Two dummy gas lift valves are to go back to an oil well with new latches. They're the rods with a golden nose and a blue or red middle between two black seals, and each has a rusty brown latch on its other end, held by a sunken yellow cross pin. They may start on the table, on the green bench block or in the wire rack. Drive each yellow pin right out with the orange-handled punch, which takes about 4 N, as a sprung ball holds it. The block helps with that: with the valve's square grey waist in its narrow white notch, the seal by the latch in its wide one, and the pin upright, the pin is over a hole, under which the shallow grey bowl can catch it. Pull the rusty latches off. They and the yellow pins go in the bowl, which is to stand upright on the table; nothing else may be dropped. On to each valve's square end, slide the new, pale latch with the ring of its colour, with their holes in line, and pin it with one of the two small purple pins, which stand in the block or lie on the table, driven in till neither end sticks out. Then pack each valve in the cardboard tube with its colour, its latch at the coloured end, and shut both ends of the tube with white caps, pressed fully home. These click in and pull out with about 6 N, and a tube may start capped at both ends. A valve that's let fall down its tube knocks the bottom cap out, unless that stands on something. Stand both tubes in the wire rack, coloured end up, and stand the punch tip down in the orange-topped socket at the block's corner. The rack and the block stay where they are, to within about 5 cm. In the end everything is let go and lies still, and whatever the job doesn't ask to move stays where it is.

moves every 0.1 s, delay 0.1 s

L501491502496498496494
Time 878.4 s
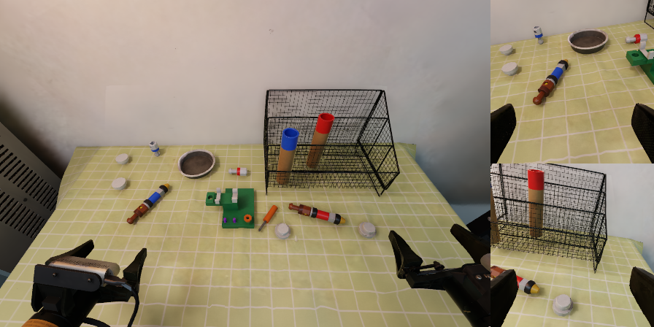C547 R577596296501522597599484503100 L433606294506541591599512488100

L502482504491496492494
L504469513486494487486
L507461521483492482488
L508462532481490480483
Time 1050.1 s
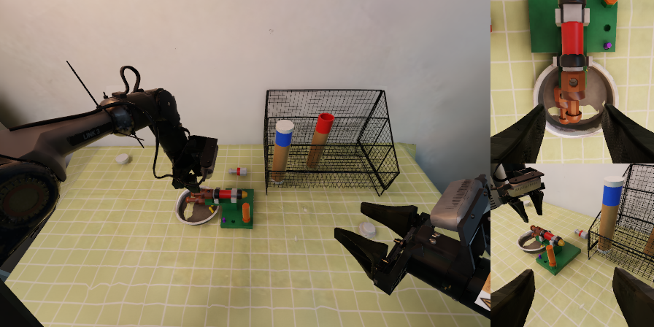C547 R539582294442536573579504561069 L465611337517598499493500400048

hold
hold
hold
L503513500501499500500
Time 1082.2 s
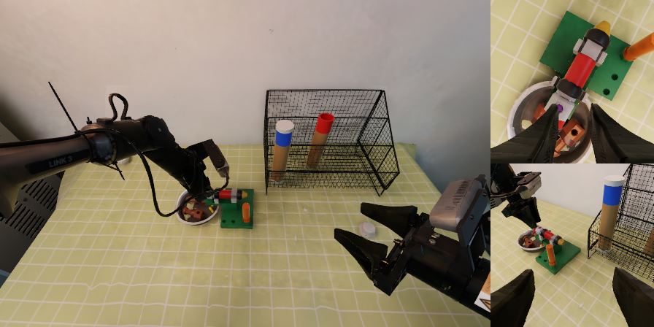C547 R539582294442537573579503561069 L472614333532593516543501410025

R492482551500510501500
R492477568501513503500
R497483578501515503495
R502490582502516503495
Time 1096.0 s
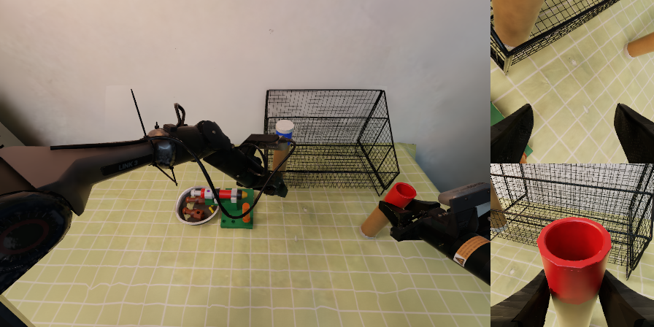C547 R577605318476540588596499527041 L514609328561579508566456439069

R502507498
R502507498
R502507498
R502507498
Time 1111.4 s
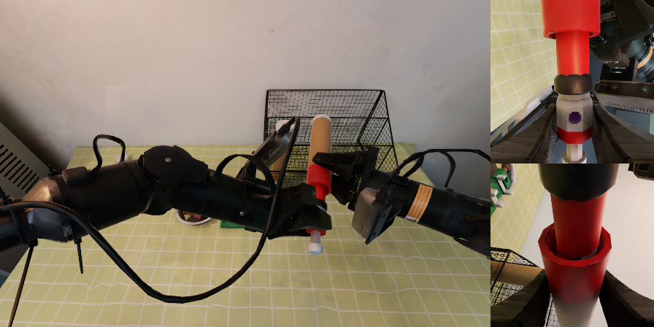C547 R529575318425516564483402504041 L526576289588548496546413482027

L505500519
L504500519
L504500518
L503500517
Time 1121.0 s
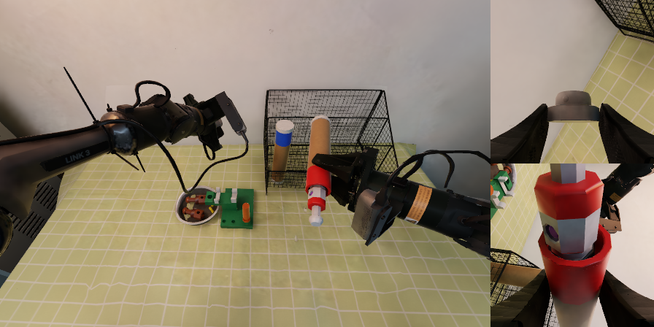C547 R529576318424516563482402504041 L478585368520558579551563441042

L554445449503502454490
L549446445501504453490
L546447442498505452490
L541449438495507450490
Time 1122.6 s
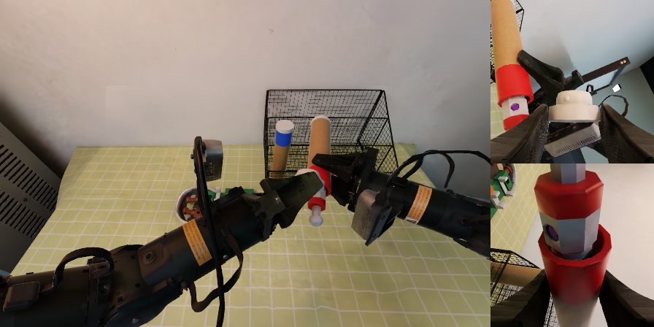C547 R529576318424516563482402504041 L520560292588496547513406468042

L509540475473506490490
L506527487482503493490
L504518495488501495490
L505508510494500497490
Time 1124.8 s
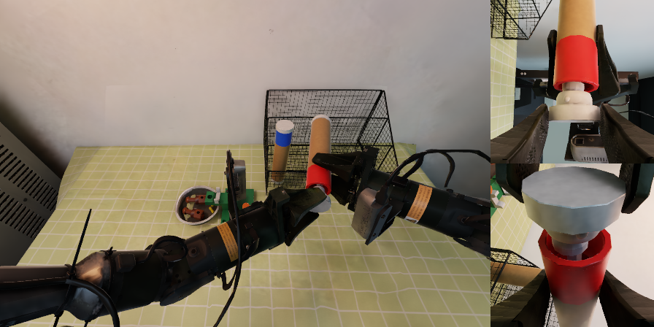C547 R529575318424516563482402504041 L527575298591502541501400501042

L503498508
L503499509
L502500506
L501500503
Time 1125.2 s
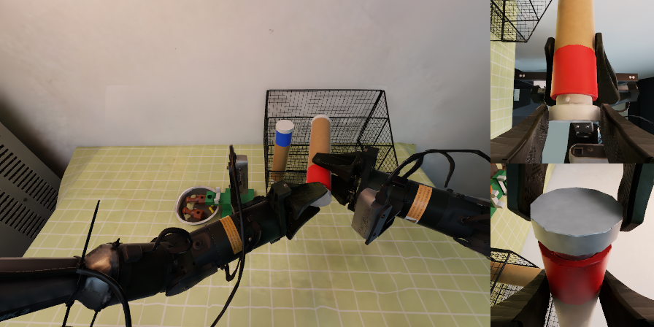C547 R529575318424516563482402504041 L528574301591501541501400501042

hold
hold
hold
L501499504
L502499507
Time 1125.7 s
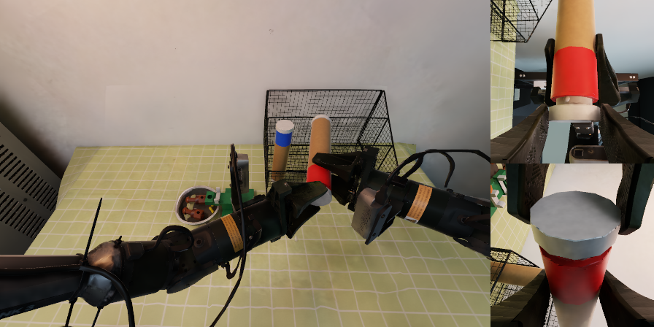C547 R529575318425516564482402504041 L528575301591501541501400501042

L502499510
L502499511
R498500498 L501499509
R498500498 L500499504
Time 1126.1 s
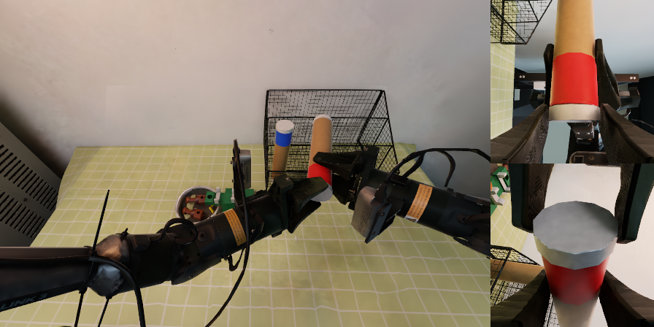C547 R529576319425516565482402505041 L529575303591501540501400501042

R498500497 L500499504
R498499497 L500499504
R498499497 L499499504
R498500497 L499499503
R498499498 L500499503
R498499498 L500499503
R498500498 L500499503
R498500498 L499499502
R498499498 L499499502
R498499498 L499500502
R498500498 L499500502
R498500498 L499500502
R498499498 L499500502
R499500498
R499500498
R498500498
R498500498
R499500498 L499500502500500500515
R499500498 L499500502500500500515
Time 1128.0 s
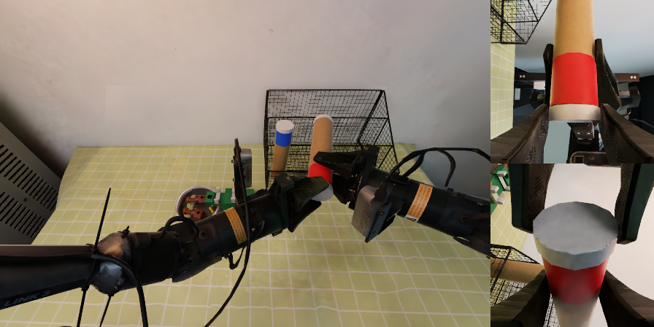C547 R530576319426516565482402505041 L529575304592501540501400501043

R498500498 L485500496501499500513
R505502504499503499490 L471504482
R517504517489511502490 L455504488510496511500
R524505526481516505490 L446502500518490519500
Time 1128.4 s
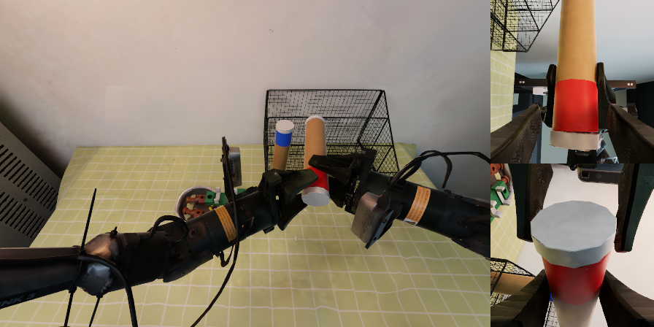C547 R527575316422515560484401504041 L523574306590501545501400501056

R531500535471523513490 L440504509526486530506
R536494540466528518490 L437509512528484538506
R539488541465533524490 L431515510527484543506
R541483541466535527490 L428518507524485546500
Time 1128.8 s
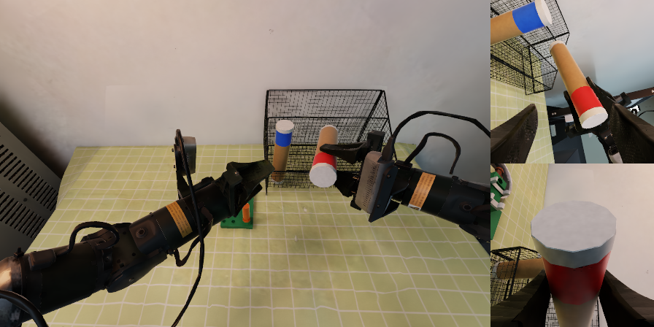C547 R534575325433524570502406535041 L503572311578511561530408477062

R541480539470536531490 L426524498521488549505
R540478538473537533490 L425527491518490550500
R541480537476537535490 L426533481514494552500
R543483538478538536490 L428536475511496554500
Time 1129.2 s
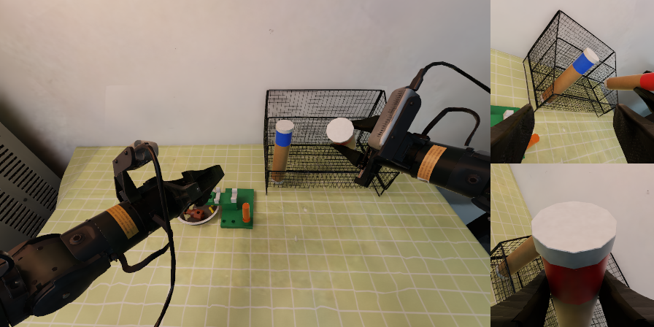C547 R544569335451530582547431554041 L478576314557527578574441467067

R543491539480538536490 L438538470507500551500
R544498540481538536490 L445538469504503547500
R542506538484536533490 L459533473502504537500
R541511536486534530490 L471528477500505528500
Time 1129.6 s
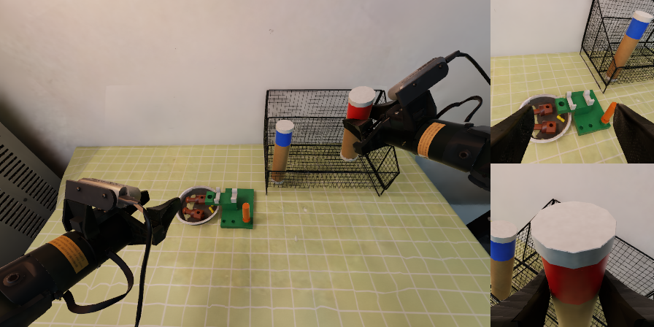C547 R554567346469534589586471541041 L457584306536543583593488465067

R536512529490527521490 L484520485499504517500
R531510523493522517490 L492514491499503509500
R523503514496515510490 L497511495499503505500
R518498509499511504490 L498510496499502503500
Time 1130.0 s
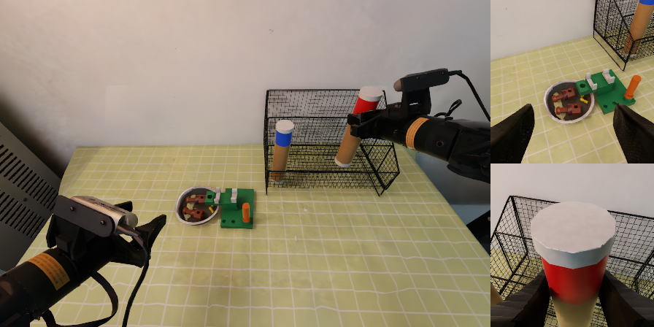C547 R561572353481540590598497522041 L452587302531547582593504463067

R516495506500508501490 L499509496499502503500
R515495506501507499490 L499509496499502503500
R514495506501506499490 L499507497
R514495506501506499490 L499505498
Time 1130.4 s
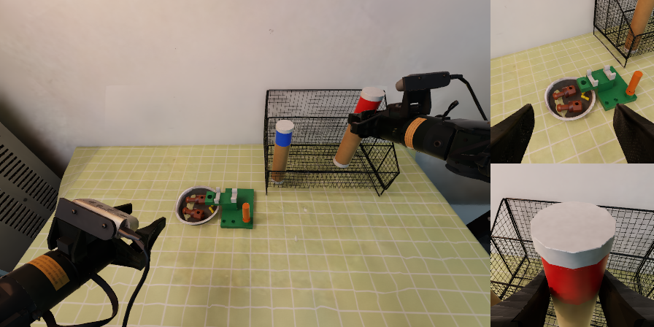C547 R562573354483541590598502518041 L451589302531549582592506462067

R512496504501505499490 L500502499
R509497503501504499490
R505499501
R502499501
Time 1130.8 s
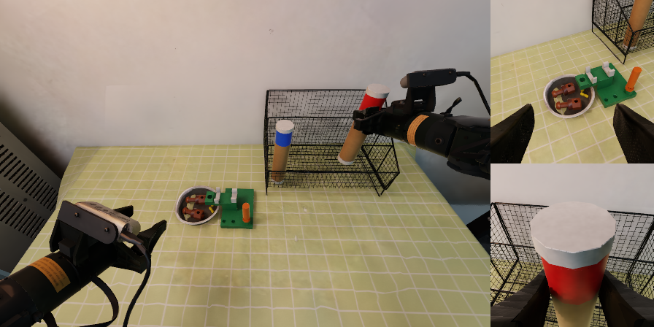C547 R565572355487540591599500514041 L452590301531549581592507461067

hold
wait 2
R499503499
R498505499499499501490
R498508499
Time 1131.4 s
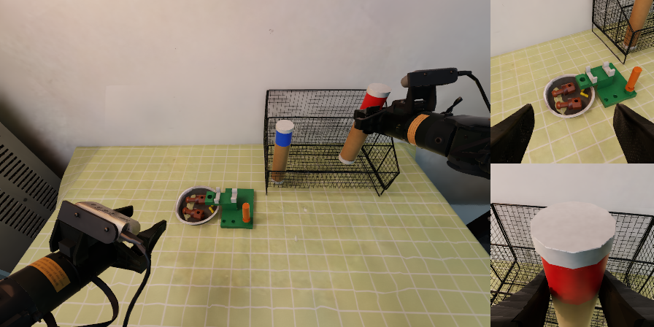C547 R565571355488540591599500513041 L452590301531549581592506461067

R497511499
R497515499499498500490
R497518499
R496524498498496501490
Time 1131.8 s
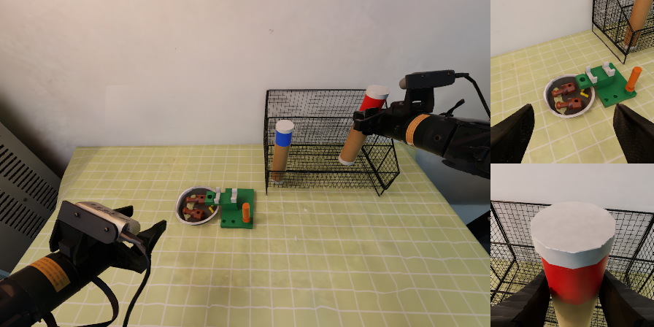C547 R566573356489541590599500513041 L452590301531549581592506461067

R496525498500497501490
R495533499501497502490
R495535500503498501490
R495535501505499501490
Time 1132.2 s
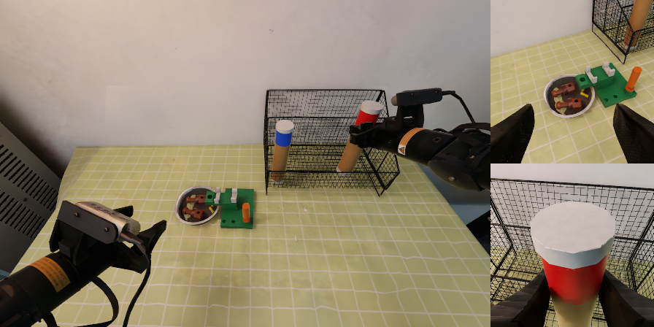C547 R566584355487545588599501514041 L452590301531549581592506461067

R496525501506500500490
R497516502506501500490
R496509502506500500490
R497507502505500500490
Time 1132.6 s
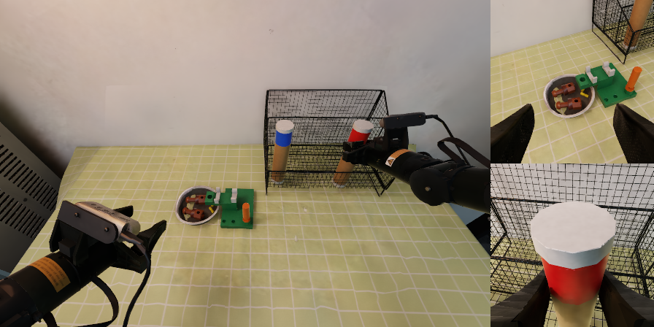C547 R566594355488545589599501513041 L452590301531549581592506461067

R497504501504499500490
R497503499
R497503498
R497503498
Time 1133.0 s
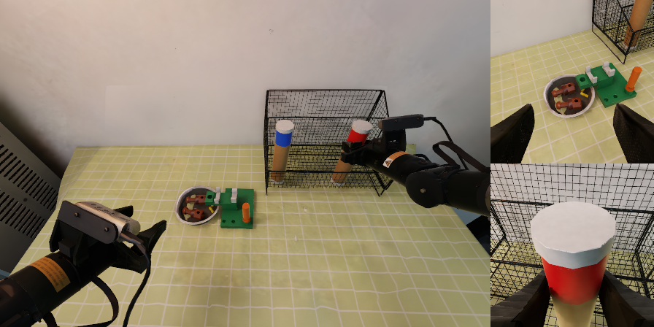C547 R566595355488542590599500513041 L452590301531549581592506461067

R497503498
R497503498
R497503499
R498503499
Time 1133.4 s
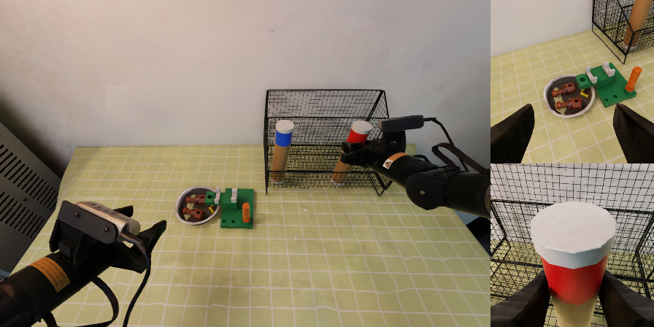C547 R566595355488541590599500514041 L452590301531549581592506461067

R499503499
R500503499
R500503499
R500502499
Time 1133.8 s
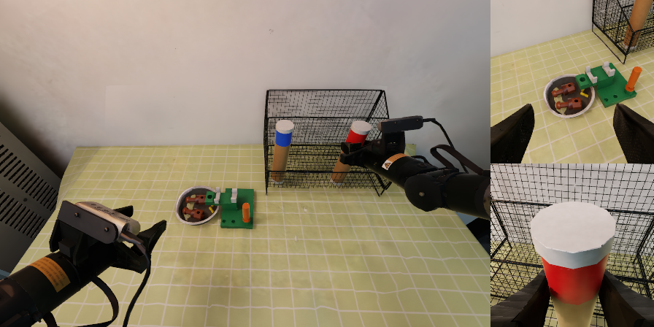C547 R565595355487540591599500514041 L452590301531549581592506461067

R500502499
R500502500
R500502500
R500502499
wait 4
R500502500500500500520
R500502500500500500520
R503496486499501500517
R506486474
R497476461502498500500
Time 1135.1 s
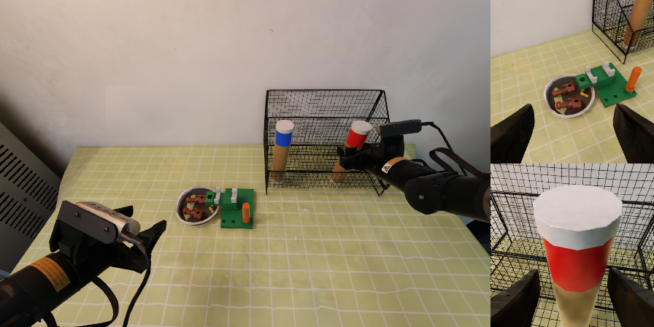C547 R565596353488542590599500514059 L452590301531549581592506461067

R487471455502495500500
R471471449502489500500
R460472444502485499500
R458476439502483500500
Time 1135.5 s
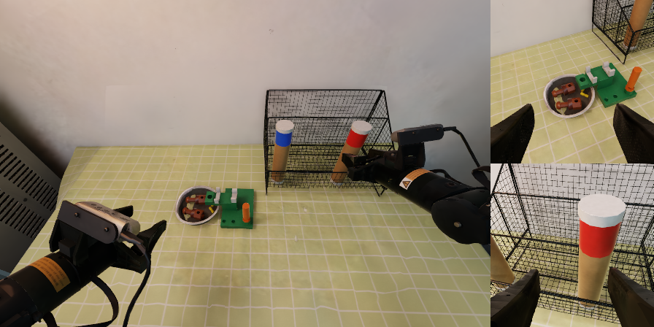C547 R559588337481541589598501521060 L452590301531549581592506461067

R460480435503481500500
R467486432502481501500
R472490430502480501500
R480495436501481501500
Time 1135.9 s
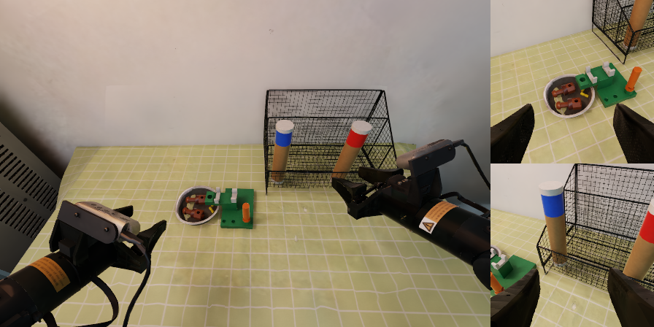C547 R545583315461539583591501542060 L452590301531549581592506461067

R485498443500483502500
R491500458500487502500
R495499469501490501500
R498499483501494500500
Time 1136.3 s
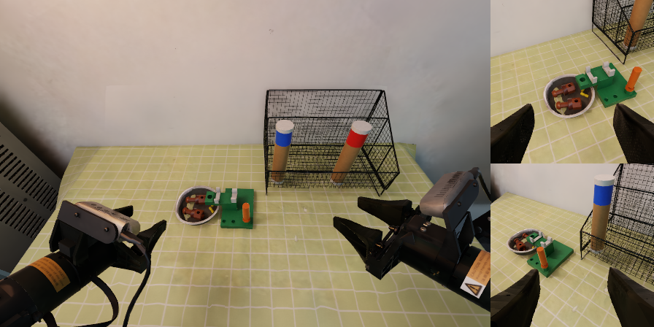C547 R539582297445538574581503559060 L452590301531549581592506461067

R500497492502497500500
R501496498
R501495499
R501494500
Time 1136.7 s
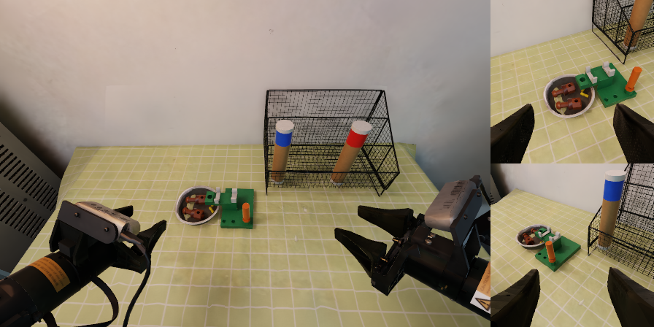C547 R539583294442538572579503562060 L452590301531549581592506461067

R501494500
R501495500
R501496500
R501497501
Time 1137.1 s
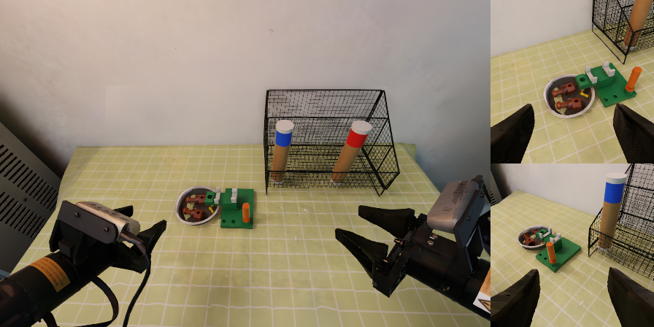C547 R539583294442537572578503562060 L452590301531549581592506461067

R500498501
R500498501
R500498501
hold
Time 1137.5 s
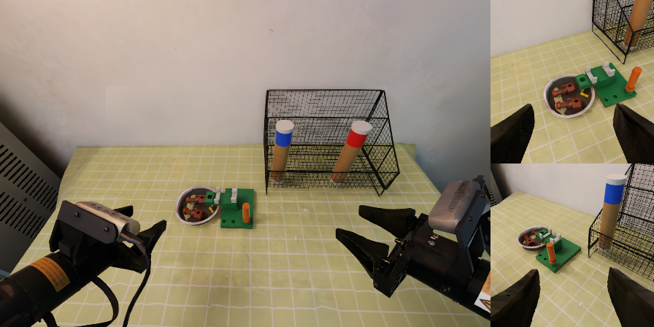C547 R539582294442537572578502562060 L452590301531549581592506461067

hold
hold
hold
hold
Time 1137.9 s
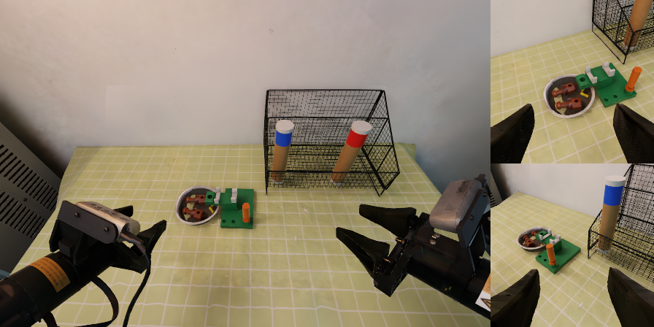C547 R539582294442536572578502562060 L452590301531549581592506461067

hold
hold
hold
hold
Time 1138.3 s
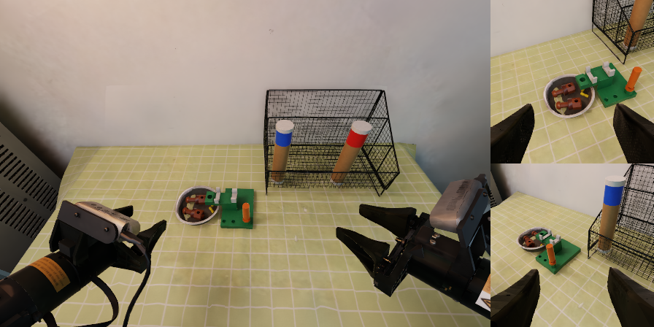C547 R539582294442536572578502562060 L452590301531549581592506461067

hold
hold
hold
hold
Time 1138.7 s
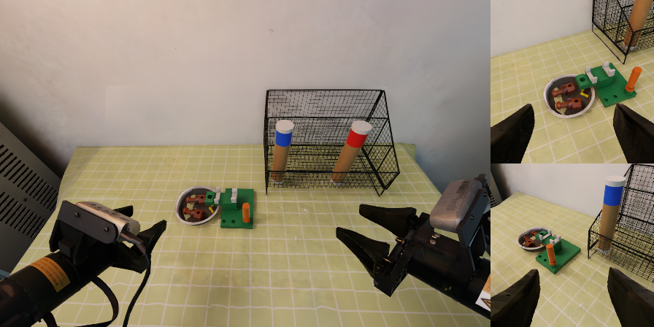C547 R539582294442536572578502562060 L452590301531549581592506461067

hold
hold
hold
hold
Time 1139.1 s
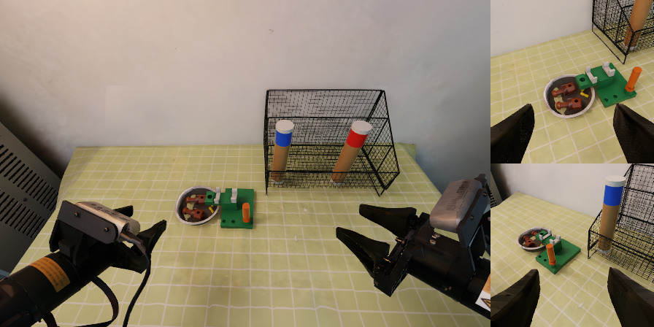C547 R539582294442536572578502562060 L452590301531549581592506461067

done
